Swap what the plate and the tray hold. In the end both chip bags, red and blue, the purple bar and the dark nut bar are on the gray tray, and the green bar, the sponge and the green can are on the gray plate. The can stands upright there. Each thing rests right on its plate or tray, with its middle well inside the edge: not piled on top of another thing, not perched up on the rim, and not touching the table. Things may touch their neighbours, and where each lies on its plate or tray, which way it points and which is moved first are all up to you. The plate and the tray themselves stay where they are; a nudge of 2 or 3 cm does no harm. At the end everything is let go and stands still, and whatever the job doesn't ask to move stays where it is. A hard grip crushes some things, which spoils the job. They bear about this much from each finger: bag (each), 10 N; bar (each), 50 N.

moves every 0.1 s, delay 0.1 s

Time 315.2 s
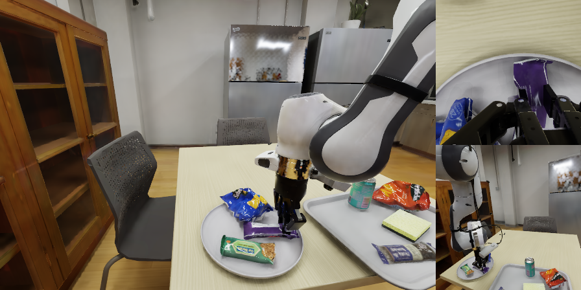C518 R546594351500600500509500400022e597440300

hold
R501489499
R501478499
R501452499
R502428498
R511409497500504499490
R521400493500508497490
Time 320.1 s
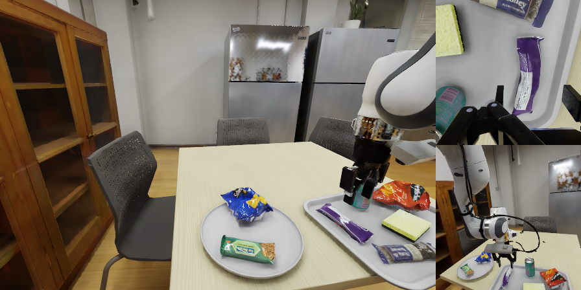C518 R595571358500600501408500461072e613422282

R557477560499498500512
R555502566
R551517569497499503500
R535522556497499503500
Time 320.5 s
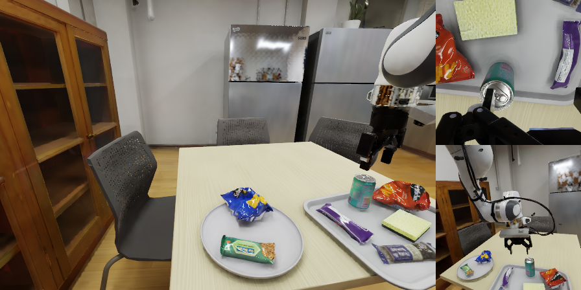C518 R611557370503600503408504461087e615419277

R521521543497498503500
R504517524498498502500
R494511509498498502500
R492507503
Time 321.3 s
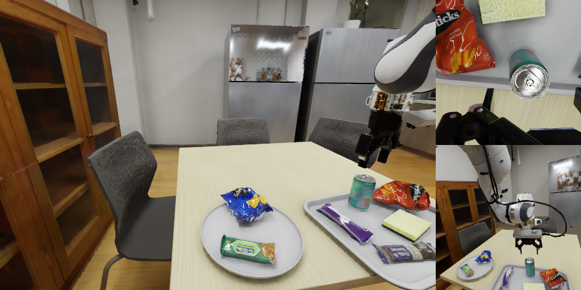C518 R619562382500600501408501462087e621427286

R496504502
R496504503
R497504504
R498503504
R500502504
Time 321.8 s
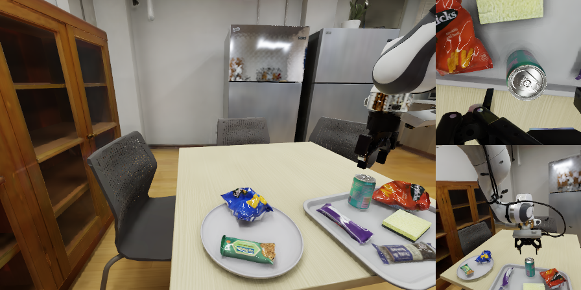C518 R618563382500600500408500460087e621427286

R501501502
hold
hold
hold
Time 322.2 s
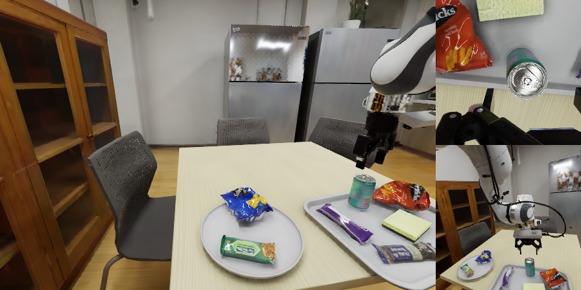C518 R618563383500600500408500460087e621428287

hold
R501509502
R501518505
R500536507
R500551510
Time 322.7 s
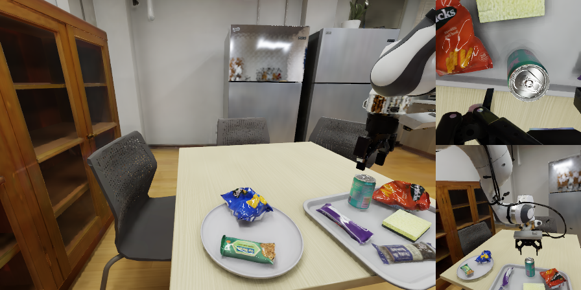C518 R618565382500600499408499461087e622430289

R500553509
R500550507503499499500
R500533505503500499500
R500517504504500498500
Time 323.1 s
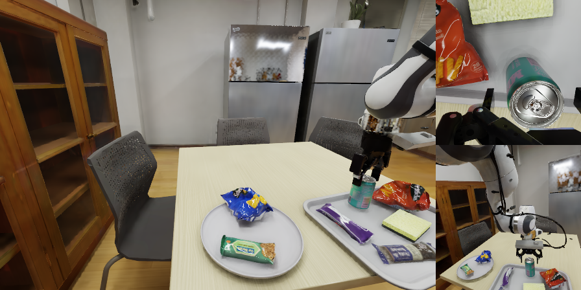C518 R618579382499600497409497460087e623436295

R500504505504501498500
R500498505504501498500
R500498504504501498500
R500498504504501498500
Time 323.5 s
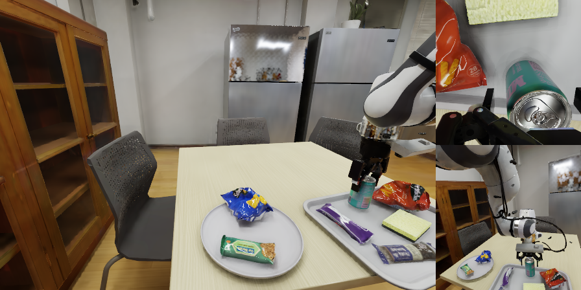C518 R618582382499600497409497459087e623439296

R500498503503501498460
R500498503503501498460
R500498501503501499460
R500499500502501499460
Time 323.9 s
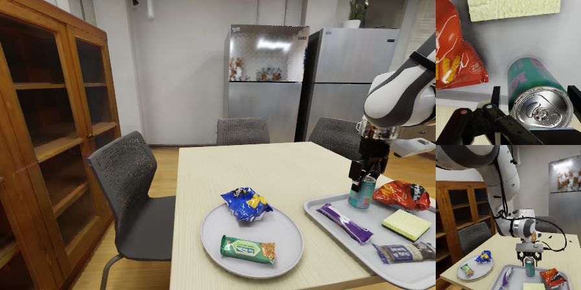C518 R618582383500600499409499460070e623439296

R500499497501501500460
R500499496500500500460
R501499497500500500460
R501499497500500500460
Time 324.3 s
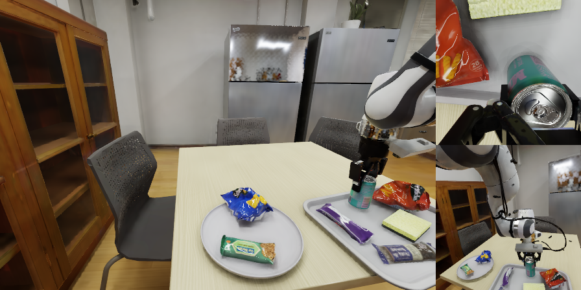C518 R618582384500600500408500460058e623439296

R501499497
R500499497
hold
hold
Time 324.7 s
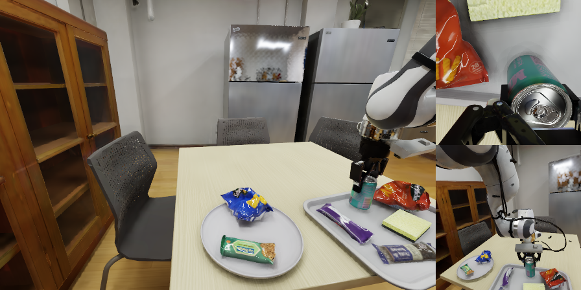C518 R618582383500600500408500460058e623438296

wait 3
R500486500
R500474499
R483455493
R466440485499499500490
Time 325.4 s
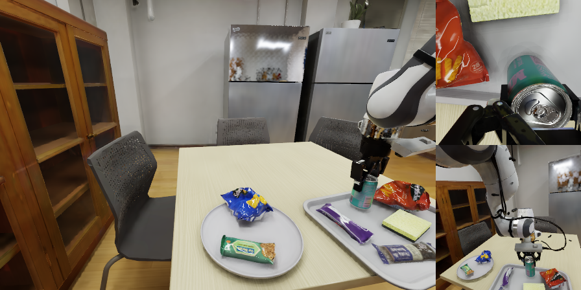C518 R618580383500600501408501460058e622436295

R441444473498498500490
R424453464498497500490
R414470458497497500490
R410483455497497500490
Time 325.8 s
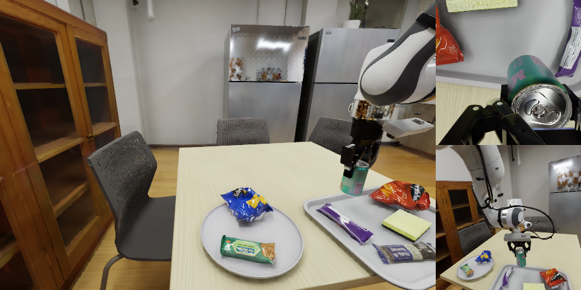C518 R602566378501600502410502457058e616427287

R411491456497498501490
R413494459498498501490
R414495463499498501490
R414496467500498501490
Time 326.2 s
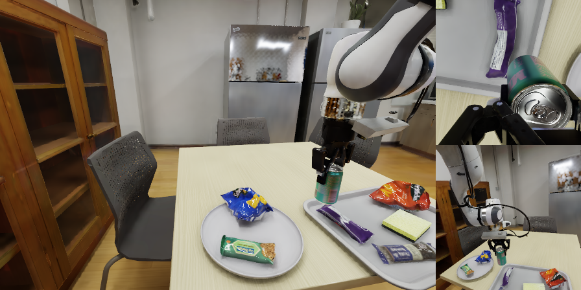C518 R575565364501600499411501454058e606422283

R413504470501498501490
R413511473501497501490
R432528484
R449544494
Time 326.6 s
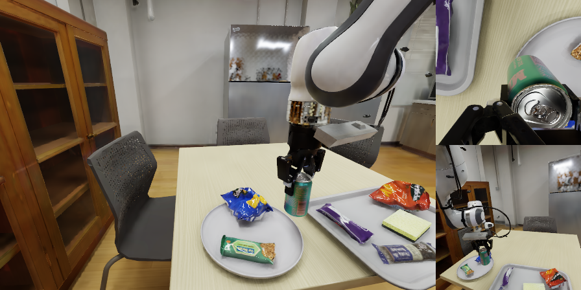C518 R549566353501600499413501451058e597422282

R473548503
R488546509
R495532511
R496517512
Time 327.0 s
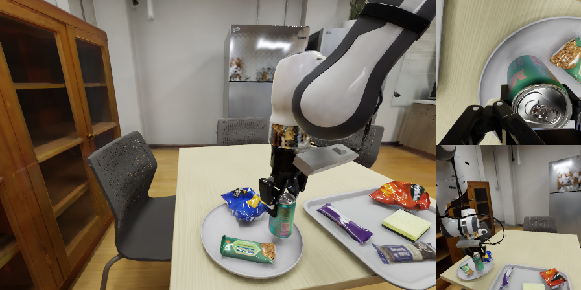C518 R541578348501600499413500450058e592427288

R494506511
R492500511
R492499510
R492499510
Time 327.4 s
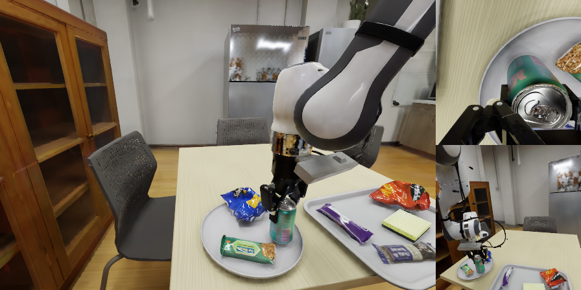C518 R542581348501600498413500451058e592430290

R493499510502500501524
R493499510502500501524
R493500509501500500524
R495501507501500500516
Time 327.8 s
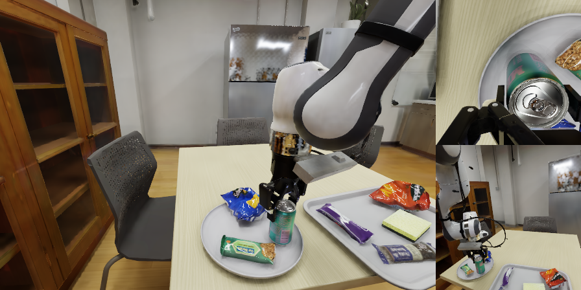C518 R541580349500600500413500451070e592430290

R497502504500500500508
R499504501
R500505500
R501504499
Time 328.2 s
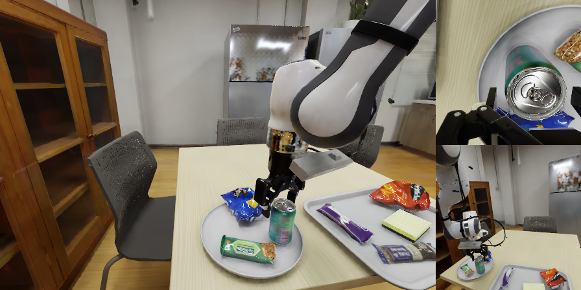C518 R540579351500600501413500451082e591430290

R500503499
hold
hold
hold
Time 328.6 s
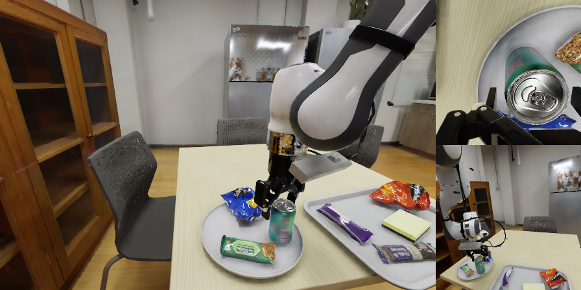C518 R540581351500600500413500451082e591430291

hold
R501482499
R501465499
R497437504500499499505
R496413508499499499505
R479428533
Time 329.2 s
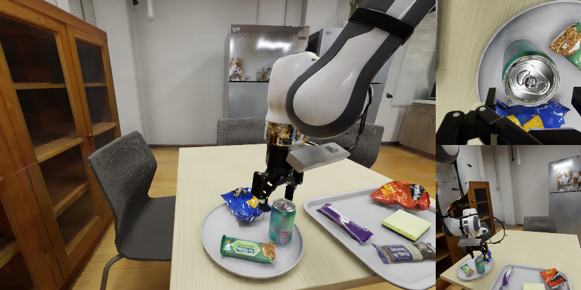C518 R539576352500600501413500451084e592428289

R464452556
R457498562
R454538560497498502500
R471560536496498502500
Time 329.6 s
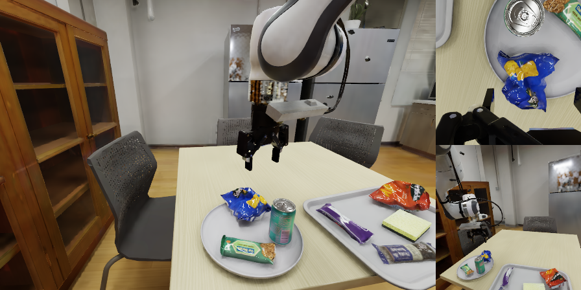C518 R531555365502600504413503451088e591425285

R489566515496499501500
R500541503497499500500
R501511502
R499493504
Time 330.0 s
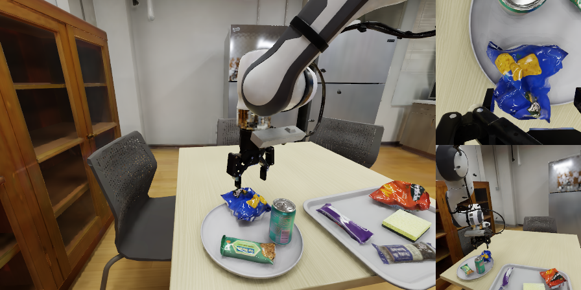C518 R526572371501600499413501450088e587439297

R498487504
R499489501
R500492499
R500494498
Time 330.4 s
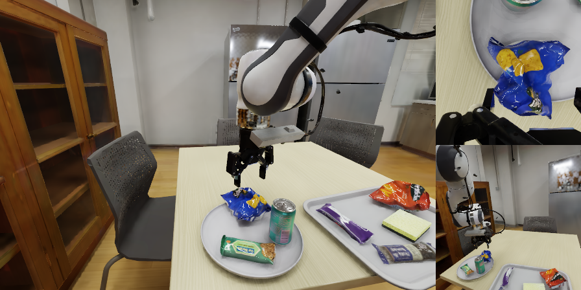C518 R525572372501600499413501450088e587439297

R501494498
R501495497
R501496497
R501498496
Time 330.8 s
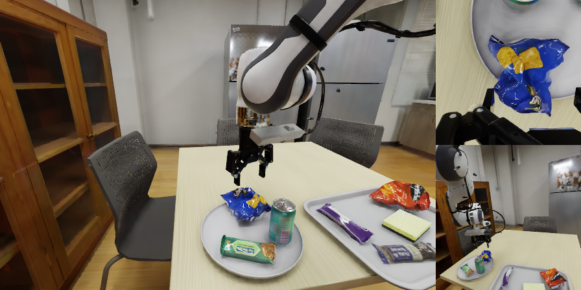C518 R525571373501600500413501450088e587439297

R501499496
R501500497
hold
hold
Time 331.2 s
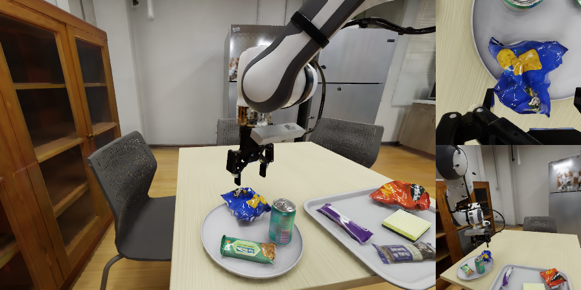C518 R525570372501600500414501450088e587438296

hold
hold
hold
R498509504500503501500
R496519507500504501500
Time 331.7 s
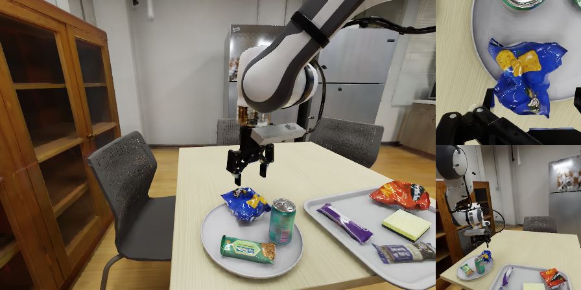C518 R525570371501600500414501450088e587438297

R495537510500505501500
R492554512500506501500
R492558510500505500500
R492556508501504500500
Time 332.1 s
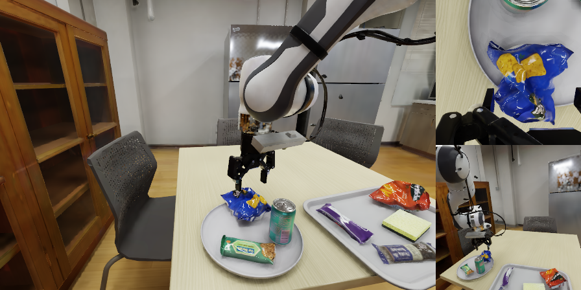C518 R526575372500600499413500452088e587440298

R494539506502503499500
R496524506502502499500
R497511507502502498500
R497505509503501498500
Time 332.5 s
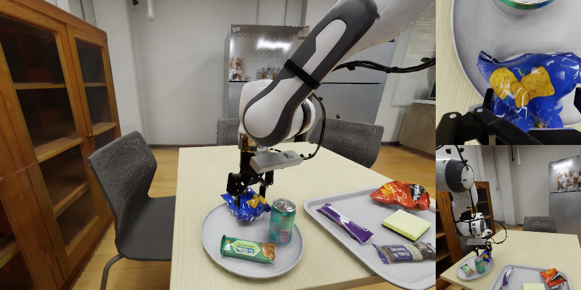C518 R525588371498600497411497454088e585448302

R497505509503501498500
R497505508503501498500
R498506507502501498500
R498506507502501498500
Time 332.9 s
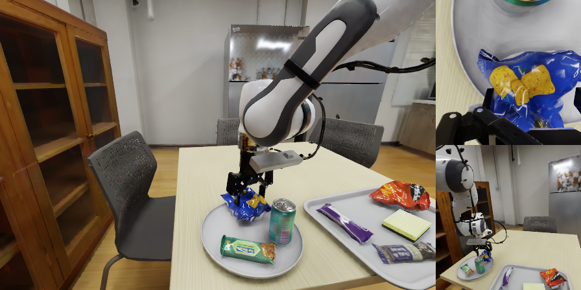C518 R525588371498600498411497454088e585448302

R498506506
R498506505
R498505503
R499503502
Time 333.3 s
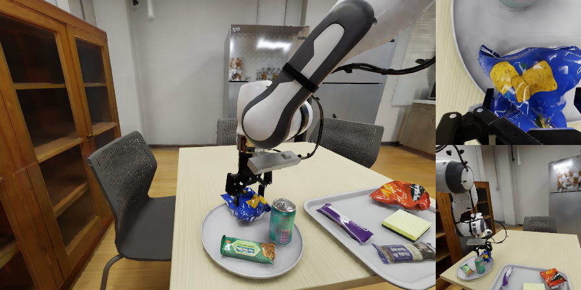C518 R525588372500600500411500454088e584449303

hold
hold
hold
R501498499
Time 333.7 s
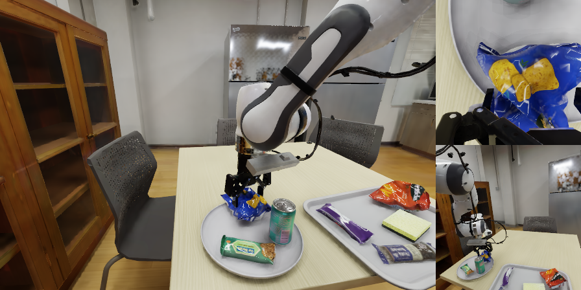C518 R525589373500600500411500454088e583450303

R501499498
R501499498
R501499498
R501499498
R501499498
R501499498
R501499498
R501499498
R501499498
R501499498
R501499498
R501499498500500500460
R501498498500500500460
R501498498500500500460
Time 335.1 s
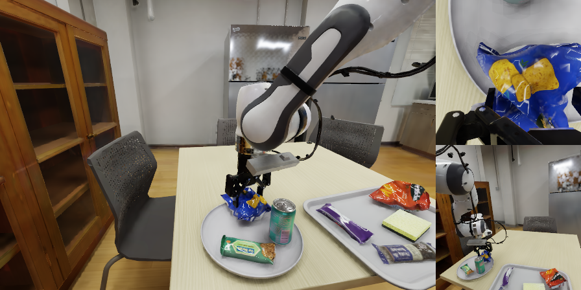C518 R525589373500600500411500454079e583450303

R501498499500500500469
R501497499500500500479
R501497500500500500488
R501498500
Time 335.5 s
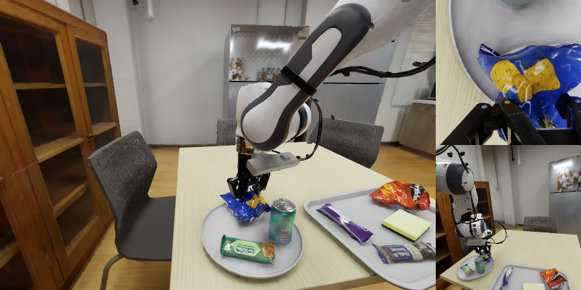C518 R525589373500600500411500454045e583449303

hold
R501491498
R501482497
R501462497
R502445496
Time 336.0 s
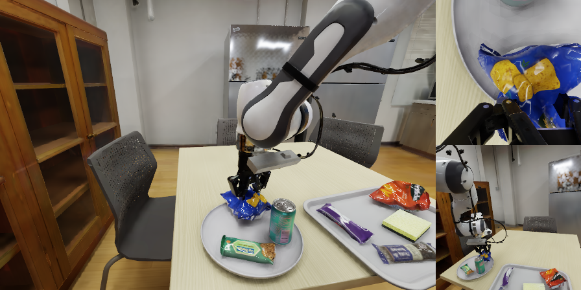C518 R525587373500600500411500454043e584447302

R502432496
R502426495
R501436496
R500449498
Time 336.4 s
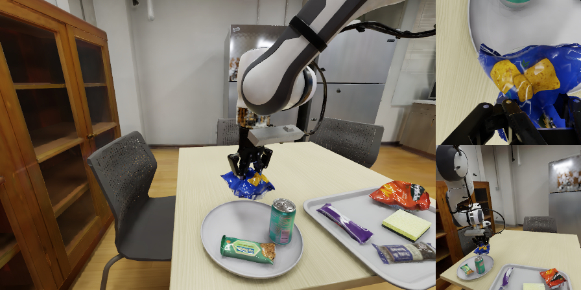C518 R525571373500600501411501455043e587439297

R499472498
R498489498
R497500498
R497504498
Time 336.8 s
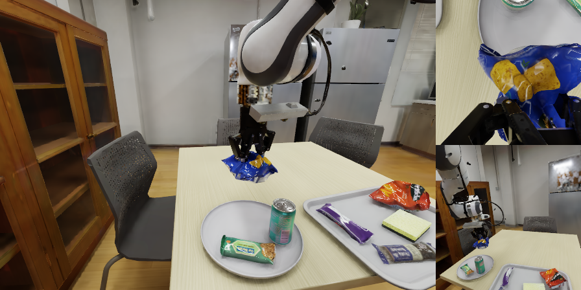C518 R525558373502600502411502455043e588432292

R496503499
R496502501
R496501502
R497501502
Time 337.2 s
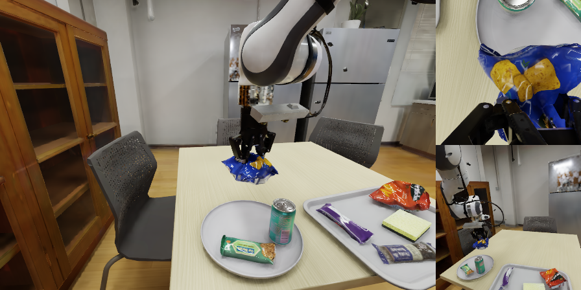C518 R526558372501600500411501454043e588432292

R497501503
R497501503
R498501503
R498501503
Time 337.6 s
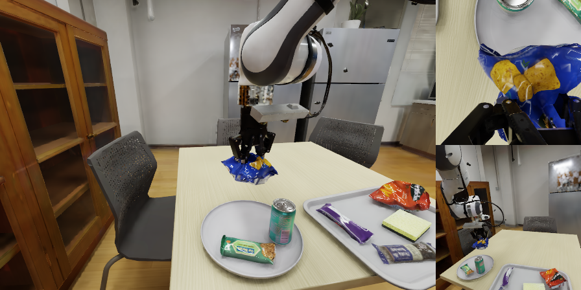C518 R525558372500600500411500454043e588432292

R499500503
R499500502
hold
hold
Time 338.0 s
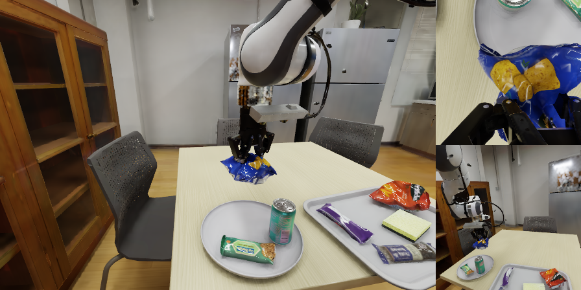C518 R525559373500600500411500454043e588433292

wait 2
R510500499500506500500
R520500499500511500500
R539500499500522499500
R556499497501530499500
R568497495501537499500
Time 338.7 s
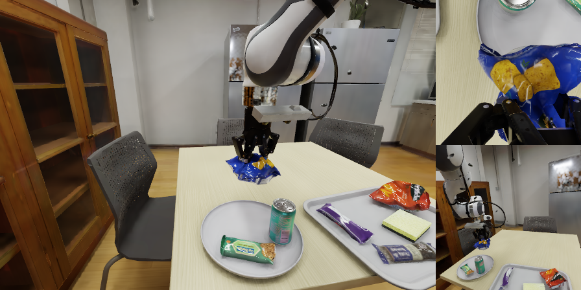C518 R528559374499600499408499461043e589433293

R573494494502540499500
R574492492503541499500
R574492491503542499500
R572492490503542499500
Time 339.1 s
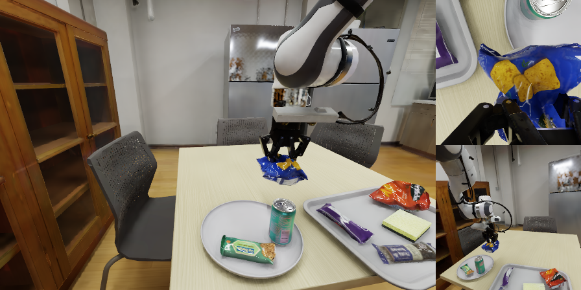C518 R550560375500600497400500502043e595428290

R572492490503543499500
R571494490503543499500
R570495491503543499500
R569499492503542499500
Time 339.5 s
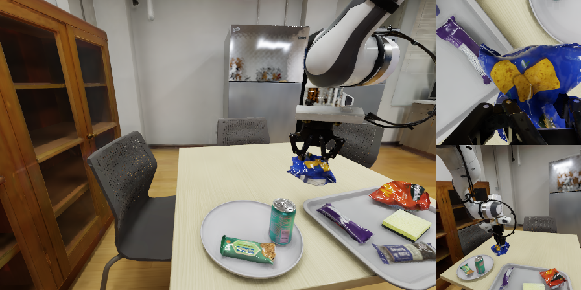C518 R572560375500600497409501542043e600425286

R569502493503542499500
R567511495503541499500
R566518496503541499500
R558535499502537499500
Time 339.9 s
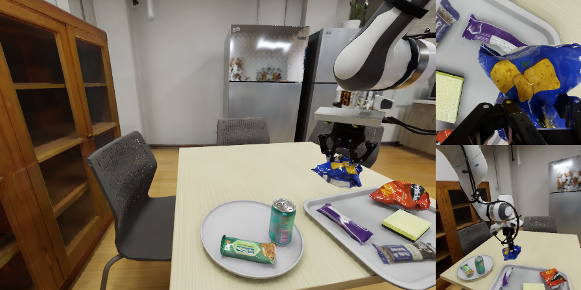C518 R593562375500600498433502574043e604424285

R551551502502534500500
R533562503502524500500
R519567503502516500500
R507556502502509499500
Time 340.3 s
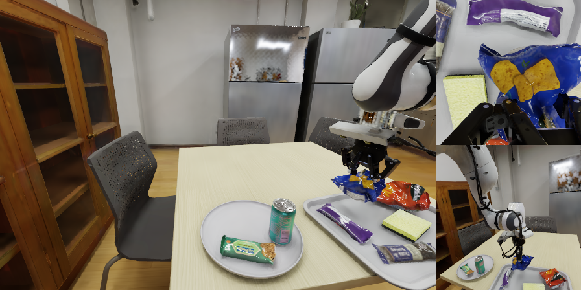C518 R608575374499600498458502591043e608429290

R501543501502506499500
R500523502502504499500
R501509502503503499500
R502499503503503499500
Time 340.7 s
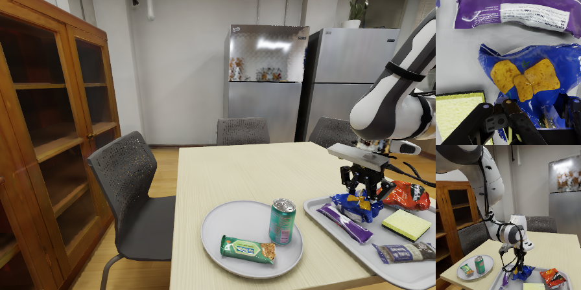C518 R609589373499600497461502592043e609436297

R502496502503503499500
R502496501502503499500
R502497501502503499500
R502496501502503499540
